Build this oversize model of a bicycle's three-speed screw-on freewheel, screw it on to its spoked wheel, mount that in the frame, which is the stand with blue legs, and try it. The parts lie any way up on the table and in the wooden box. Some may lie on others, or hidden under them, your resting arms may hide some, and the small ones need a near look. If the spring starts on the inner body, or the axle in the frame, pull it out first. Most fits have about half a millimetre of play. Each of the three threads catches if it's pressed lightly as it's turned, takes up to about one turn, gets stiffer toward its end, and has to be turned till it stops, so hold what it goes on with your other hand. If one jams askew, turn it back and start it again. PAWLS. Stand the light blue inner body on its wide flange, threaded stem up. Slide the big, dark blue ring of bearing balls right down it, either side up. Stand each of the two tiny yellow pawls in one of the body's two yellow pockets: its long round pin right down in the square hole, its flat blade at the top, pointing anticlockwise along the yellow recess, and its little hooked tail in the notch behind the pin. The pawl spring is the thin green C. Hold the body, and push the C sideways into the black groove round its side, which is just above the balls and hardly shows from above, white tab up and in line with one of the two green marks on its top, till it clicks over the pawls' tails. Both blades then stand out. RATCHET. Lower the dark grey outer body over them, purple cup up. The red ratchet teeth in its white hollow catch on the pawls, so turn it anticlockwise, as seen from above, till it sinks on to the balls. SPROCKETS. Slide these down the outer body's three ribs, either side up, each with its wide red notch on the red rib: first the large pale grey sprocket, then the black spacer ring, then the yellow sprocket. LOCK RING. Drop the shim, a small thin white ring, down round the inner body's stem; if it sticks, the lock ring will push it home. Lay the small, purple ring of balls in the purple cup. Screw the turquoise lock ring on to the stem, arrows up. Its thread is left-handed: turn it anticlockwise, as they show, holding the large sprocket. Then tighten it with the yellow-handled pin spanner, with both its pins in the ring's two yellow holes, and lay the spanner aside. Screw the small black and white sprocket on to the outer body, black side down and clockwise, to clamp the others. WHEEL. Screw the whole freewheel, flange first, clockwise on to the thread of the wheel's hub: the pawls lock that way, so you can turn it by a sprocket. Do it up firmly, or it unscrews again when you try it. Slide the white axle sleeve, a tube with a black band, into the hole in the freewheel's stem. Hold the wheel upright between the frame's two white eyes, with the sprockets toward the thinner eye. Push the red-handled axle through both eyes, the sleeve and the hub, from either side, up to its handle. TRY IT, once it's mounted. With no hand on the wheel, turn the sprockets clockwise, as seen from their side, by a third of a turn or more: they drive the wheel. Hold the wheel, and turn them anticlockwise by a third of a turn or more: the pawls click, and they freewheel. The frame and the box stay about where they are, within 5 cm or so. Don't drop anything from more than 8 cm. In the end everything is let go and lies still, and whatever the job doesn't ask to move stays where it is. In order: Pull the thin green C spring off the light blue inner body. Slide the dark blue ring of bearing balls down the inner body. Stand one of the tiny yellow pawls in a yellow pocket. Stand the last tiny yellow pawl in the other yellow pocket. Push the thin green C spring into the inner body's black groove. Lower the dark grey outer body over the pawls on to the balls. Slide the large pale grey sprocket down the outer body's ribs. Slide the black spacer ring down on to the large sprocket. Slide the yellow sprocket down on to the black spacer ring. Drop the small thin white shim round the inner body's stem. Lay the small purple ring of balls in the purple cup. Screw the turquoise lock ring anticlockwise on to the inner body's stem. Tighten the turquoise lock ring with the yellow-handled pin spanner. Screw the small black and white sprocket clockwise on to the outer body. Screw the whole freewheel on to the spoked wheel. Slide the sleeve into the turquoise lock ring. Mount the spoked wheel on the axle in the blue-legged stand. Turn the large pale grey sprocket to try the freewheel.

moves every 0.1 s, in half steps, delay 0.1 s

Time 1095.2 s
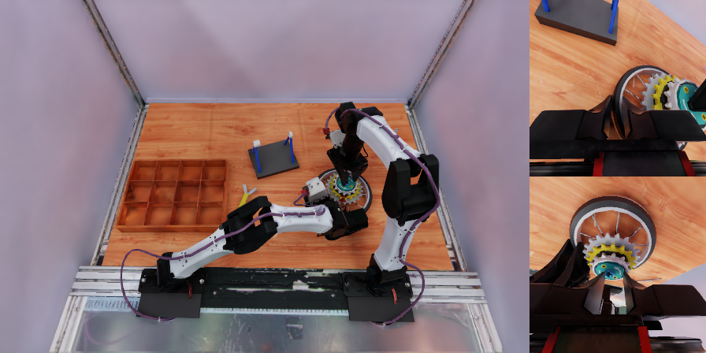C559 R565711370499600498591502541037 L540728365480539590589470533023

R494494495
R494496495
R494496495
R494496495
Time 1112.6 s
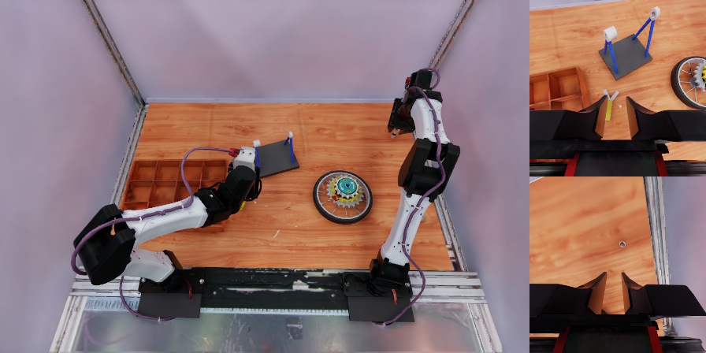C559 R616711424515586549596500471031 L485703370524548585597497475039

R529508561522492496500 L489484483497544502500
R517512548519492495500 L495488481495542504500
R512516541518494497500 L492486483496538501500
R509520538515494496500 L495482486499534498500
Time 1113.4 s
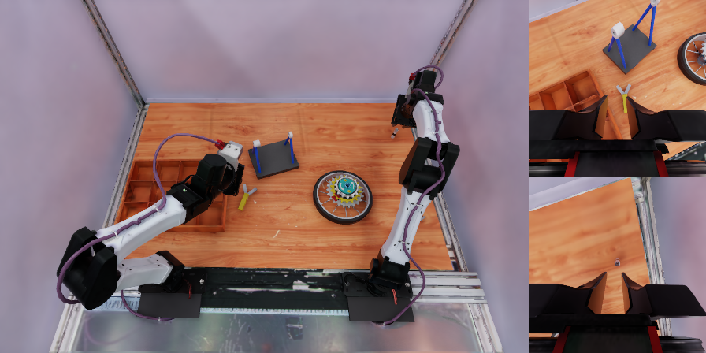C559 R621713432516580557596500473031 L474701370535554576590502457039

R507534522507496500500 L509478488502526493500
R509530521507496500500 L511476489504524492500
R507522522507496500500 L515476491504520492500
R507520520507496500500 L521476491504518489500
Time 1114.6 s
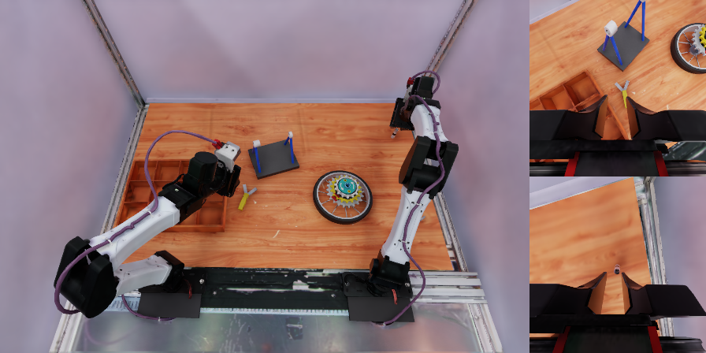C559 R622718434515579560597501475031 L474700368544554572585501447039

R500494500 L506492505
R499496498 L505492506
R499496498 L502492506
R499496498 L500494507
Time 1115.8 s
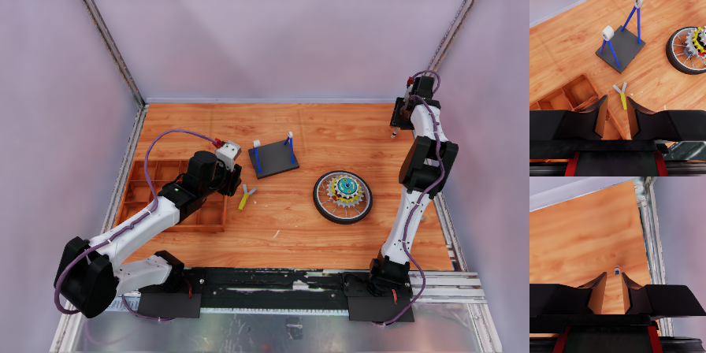C559 R622718435515578560597501475031 L475698368546553571584500446039

R499496498
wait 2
R503498500
R506502501
R510504503
R512506503499502498500
R511512504
R511516504
R509522505
R509528505
R508528507
R508528507
R508526504
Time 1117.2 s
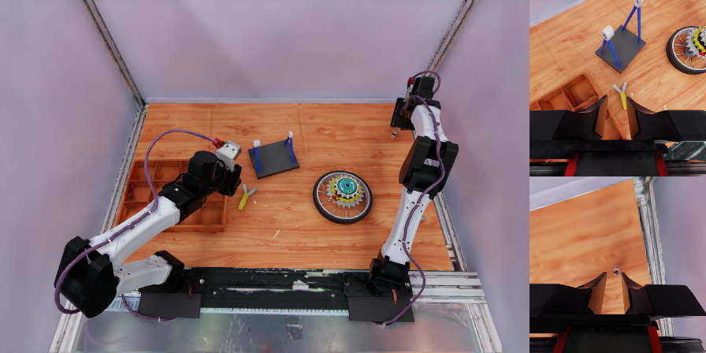C559 R622718435515578560597501475031 L475699369546553571584500446039

R508526504
R508526504
R506522505
R505518504
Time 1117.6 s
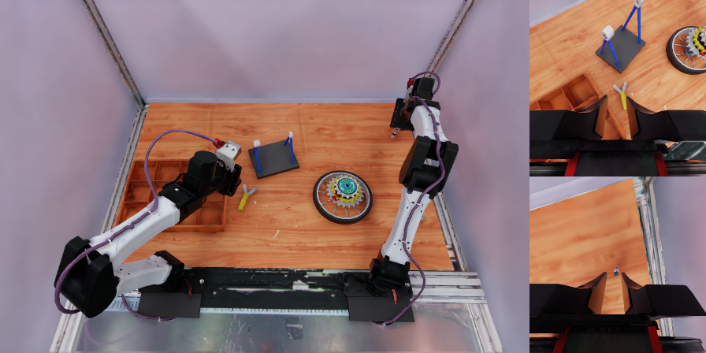C559 R623720435515578560597501474031 L475699369546553571584500446039

R504512502
hold
hold
hold
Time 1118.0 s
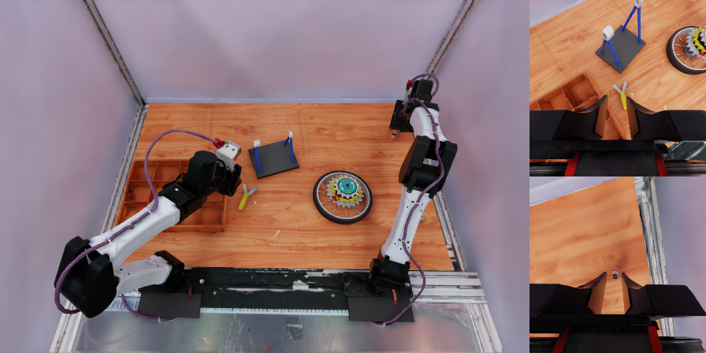C559 R623722435515579560597501474031 L475699369546553571584500446039

R500498500500500500469
R500498500500500500469
R500498500500500500481
R500498500500500500489
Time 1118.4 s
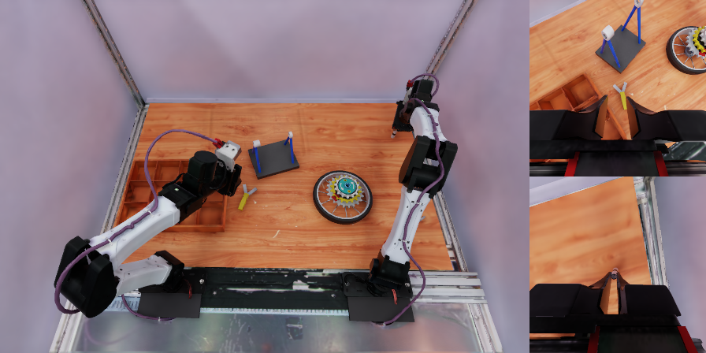C559 R623722435515579560597501474011 L475699369546553571584500446039

R500498500500500500489
R500498500500500500489
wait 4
R500468500 L518502504500512497500
R500438500 L536504505502522496500
R500422500 L546504507504528495500
R487416483 L560496509507538490500
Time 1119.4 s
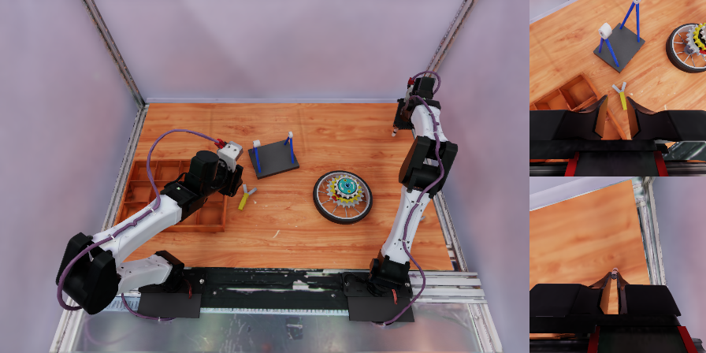C559 R624717436516578561597500474011 L476701369548554569582499443039

R471432459494502502490 L571488511509546485500
R468454452490502503490 L560482509510540487500
R455444441 L559480508510538487500
R441434437503504500490 L556480505510538487500
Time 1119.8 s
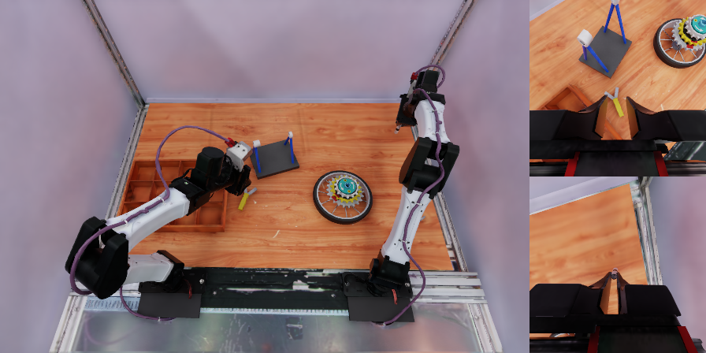C559 R623713433516580558597500474011 L484703370560553561573497431039

R424438424504504499490 L560482506509540485500
R436434456512504499490 L548486503509532488500
R439434466516504498490 L547486502507534490500
R443442465516506498490 L548484501509536488500
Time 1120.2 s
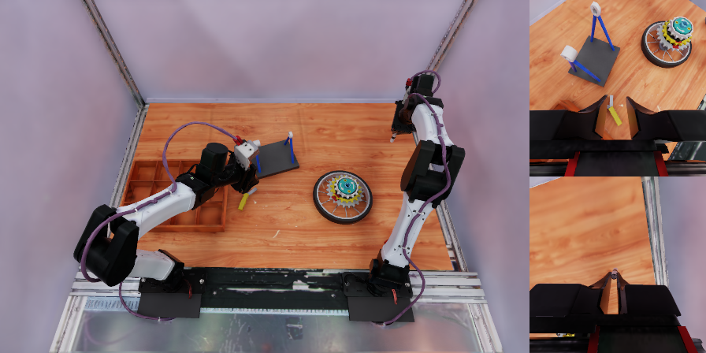C559 R615709422515582555596499474011 L490703371569549552563495422039

R435456444510508500490 L555484503509540488500
R444454460510506500490 L543488500507532490500
R442446461513506497490 L543488497507532490500
R443450458513508497490 L546488497509534488500
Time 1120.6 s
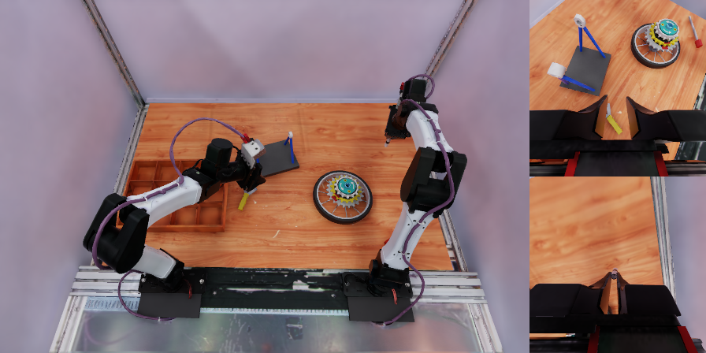C559 R607706414516582555596499472011 L496703373577547543552494415039

R432458438509508498490 L554488501507540487500
R445460454510508500490 L544490499507534490500
R446456456512508499490 L544488494507534490500
R447462450510510500490 L544488494506536488500
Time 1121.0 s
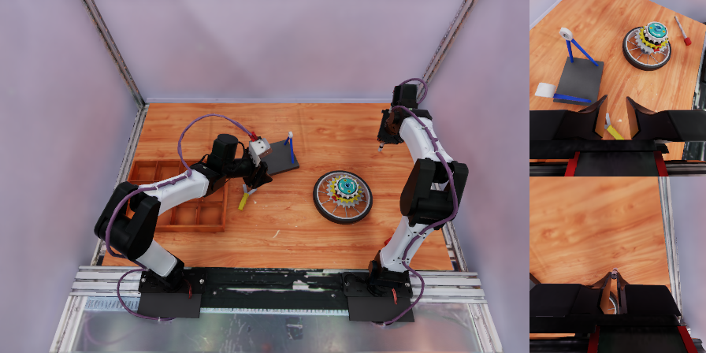C559 R599703406518581556596499471011 L502704374583544534541493409039

R437468435507510500490 L552488495506540488500
R447468450507508500490 L542492493504534489500
R449466446507508500490 L541494488504534489500
R451472439504510499490 L542492486504536489500
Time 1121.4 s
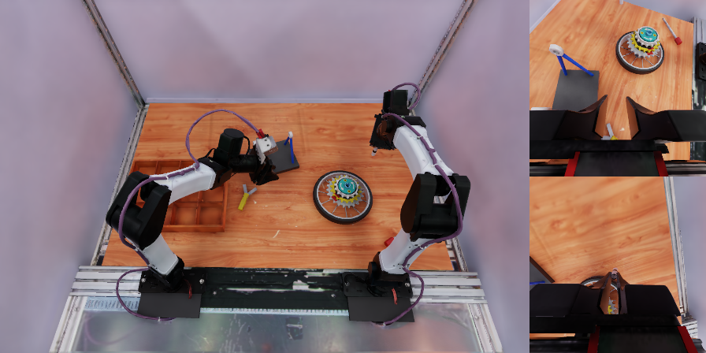C559 R591700399519579558595499470011 L508704376588541524529493405039

R440480422500510500490 L551492491506540488500
R450480435500508500490 L540494490504534489500
R453478435501510502490 L539498482503536490500
R454484430500512500490 L541498478503538490500
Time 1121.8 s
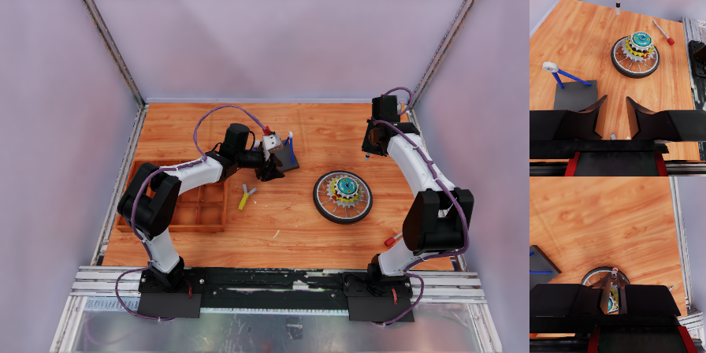C559 R583696392520578559595499469011 L514704378592537514518494402039

R444488417497510500490 L551496481503542490500
R454488430497508500490 L539502475500536493500
R460486432499510498490 L537506469496538495500
R467490434499514498490 L533508467494536495500
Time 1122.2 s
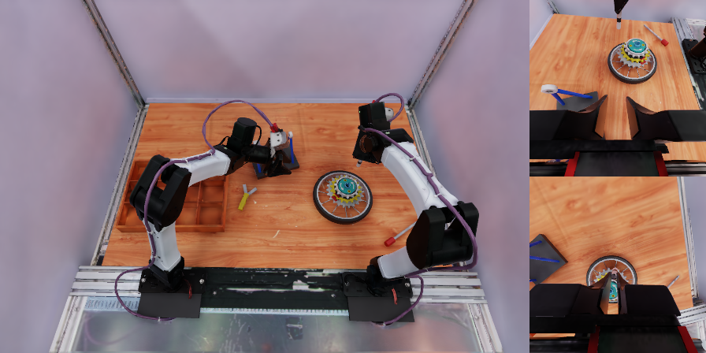C559 R574694384520578559595500468011 L520703380594533504505498400039

R464494430496512498490 L535508470494536495500
R467492434497510500490 L530510467494534495500
R479492443499512498490 L524512462493532498500
R488502451498512497490 L523508465492532496500
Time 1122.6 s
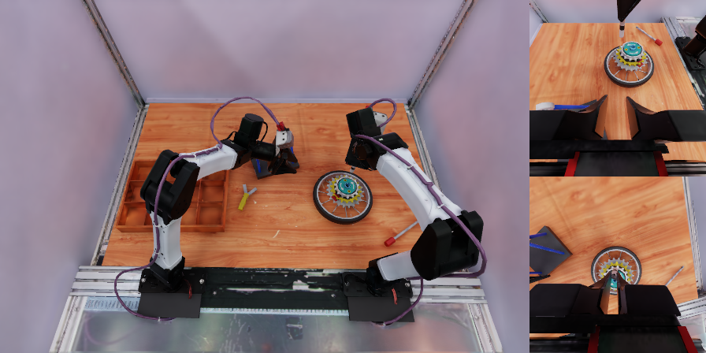C559 R568692377520578559594500467011 L525703381595531494494499400039

R493510458498510497490 L524506466492530496500
R498514464498508497490 L523508467492530496500
R498514468498508497490 L520510464490528497500
R498508471499506496490 L518510464490528497500
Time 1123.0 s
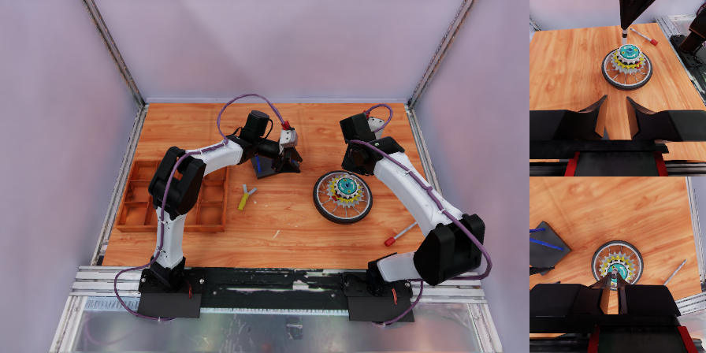C559 R566694373522579557593500464011 L528704381595529486485501401039

R496508472500506497490 L518508464490526497500
R496510472499504496490 L516508465490526497500
R501506474 L510506464490522497500
R503500480 L505506464489518499500
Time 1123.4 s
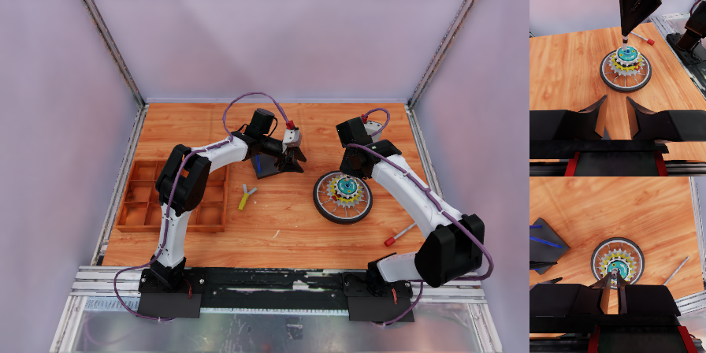C559 R564695371522579557593500464011 L531704382594529480479502402039

R504498482 L501506462489516499500
R505498484 L500504464489514499500
R505498484 L500504464489514499500
R505498484 L500504467489512499500
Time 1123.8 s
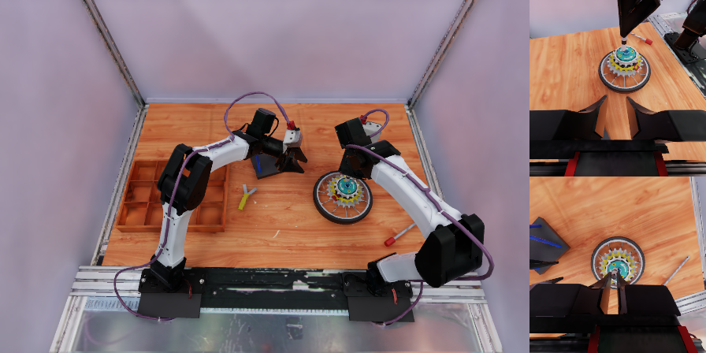C559 R564696371523579557593499463011 L532704381593528478477502403039

R505498484 L501504472490510500500
R504498489 L500502480493508500500
R504502495 L499502488496504501500
R502504499 L499502496
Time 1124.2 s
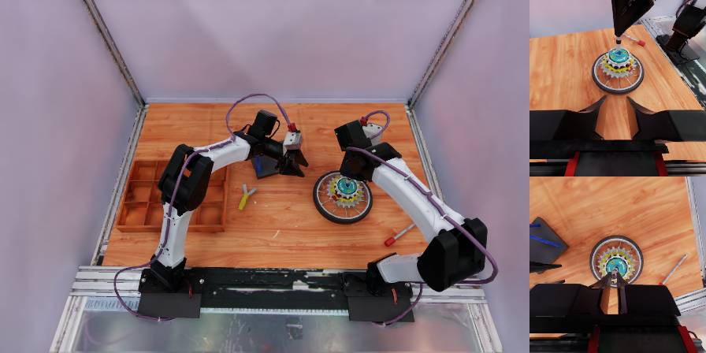C559 R564695369524578557593499462011 L532705377592527472472498404039

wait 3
R500504500497500502490
R500504500
R501506502494500505490
R501508502492502506490
